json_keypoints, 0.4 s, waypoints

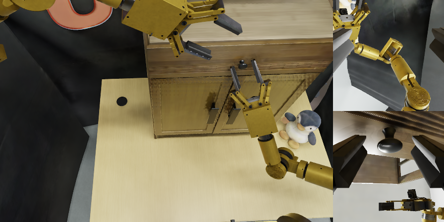R 464 -244 633, 66 36 66, -5 90 -43, 49. L 397 -142 811, 1 -84 -55, 1 -55 84, 79. Camera 6 -2 1251, 46 -2 -89, -4 -100 0
{"right": {"points": [384.9, -286.3, 553.4, 465.4, -274.6, 648.1, 462.0, -212.6, 618.3]}, "left": {"points": [394.8, -41.7, 877.0, 397.3, -169.3, 852.9, 395.9, -115.1, 769.9]}}

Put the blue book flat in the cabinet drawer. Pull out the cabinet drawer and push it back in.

{"right": {"points": [349.3, -306.3, 516.5, 429.5, -296.1, 611.8, 426.7, -233.0, 581.7]}, "left": {"points": [395.3, -42.0, 873.6, 397.5, -169.5, 848.8, 396.1, -114.5, 765.7]}}
